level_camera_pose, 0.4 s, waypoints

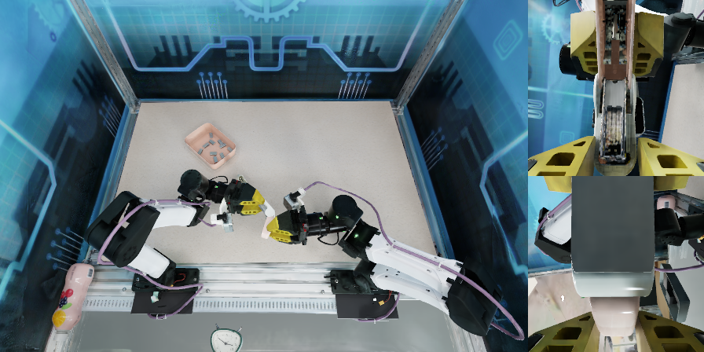R 17 705 250, -99 1 -14, 2 99 -12, 22. L -9 716 330, 95 -7 -30, 3 99 -13, 27. Camera 944, 0 86 50, 100 0 0
R504676312401501486502599488022 L498679333595493470503599487027

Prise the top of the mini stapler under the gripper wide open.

R504675312401500484502599488016 L498678332594494465502599489000
